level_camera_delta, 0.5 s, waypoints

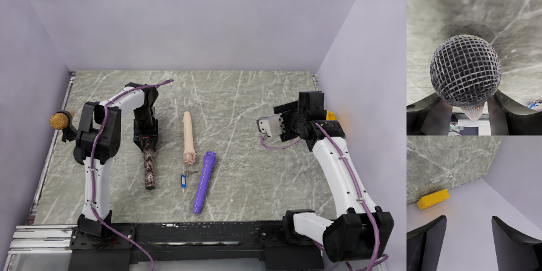R 322 730 525, -5 73 69, -31 -67 68, 57. L -188 941 506, 1 98 -18, 99 1 12, 39. Camera 964, 2 86 51, 100 -3 0

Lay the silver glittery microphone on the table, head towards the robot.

R500500500500500500500 L512437503503512498473
